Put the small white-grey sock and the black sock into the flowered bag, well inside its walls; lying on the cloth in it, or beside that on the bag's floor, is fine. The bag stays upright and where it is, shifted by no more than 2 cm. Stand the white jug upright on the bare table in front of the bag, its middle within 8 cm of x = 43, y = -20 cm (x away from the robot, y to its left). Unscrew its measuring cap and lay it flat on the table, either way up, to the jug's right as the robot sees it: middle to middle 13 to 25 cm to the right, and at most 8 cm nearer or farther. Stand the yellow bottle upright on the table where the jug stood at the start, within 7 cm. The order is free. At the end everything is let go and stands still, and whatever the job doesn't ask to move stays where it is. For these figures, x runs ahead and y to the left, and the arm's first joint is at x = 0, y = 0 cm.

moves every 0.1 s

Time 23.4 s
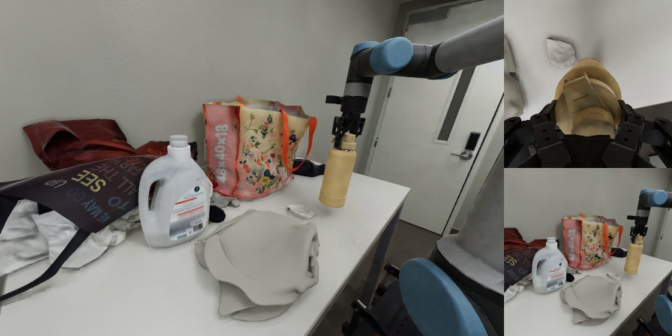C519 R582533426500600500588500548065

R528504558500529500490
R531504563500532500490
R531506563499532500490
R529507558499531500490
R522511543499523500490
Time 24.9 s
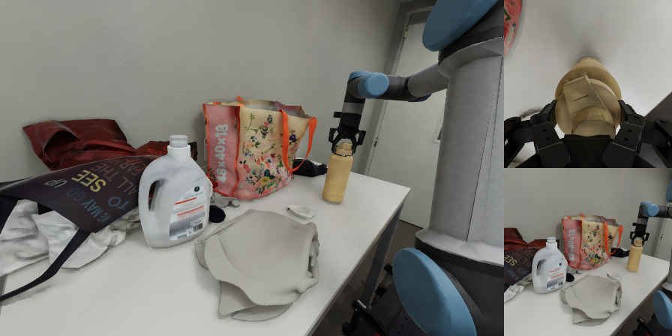C519 R598546460500600500600500492065

R500505499
R500505499
R500505499
R500503499
R500502500
R500502500500500500520
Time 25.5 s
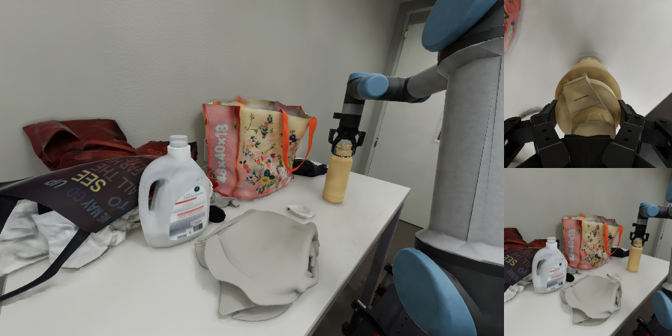C519 R598547459500600500600500492065

R500502500500500500520
R500501500500500500520
R500500500500500500514
hold
hold
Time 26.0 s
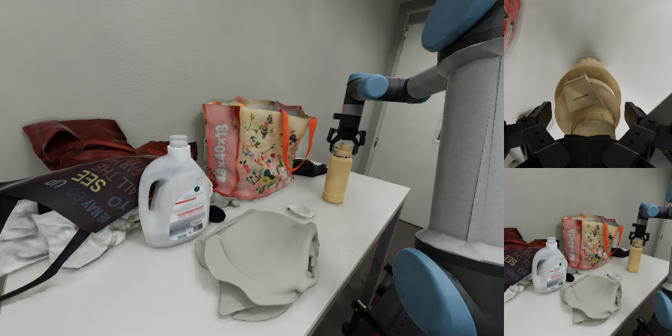C519 R598547459500600500600500492085

hold
R500487500
R500475500
R499462496500501500500
R497458492500502500500
R490466479501513500500
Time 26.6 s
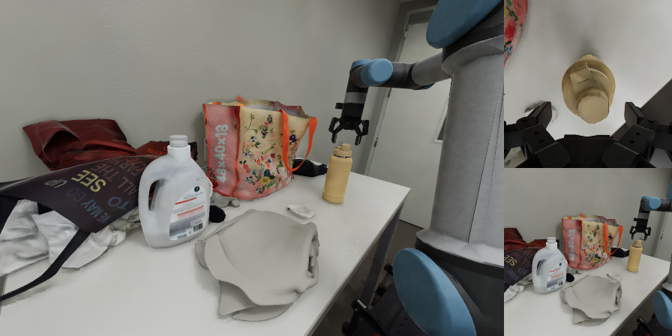C519 R598535457500600499599500489085

R484477468501522500500
R476490454501532500500
R472496448500534500500
R466515449500535500500
R464528455500535500500
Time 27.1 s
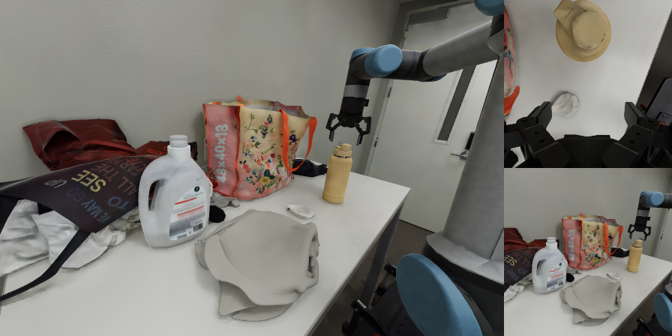C519 R586534437500600500582500443085

R462544465500532500500
R463549471500530500500
R464555478500527500500
R465556480501527500500
R464558484500525500500
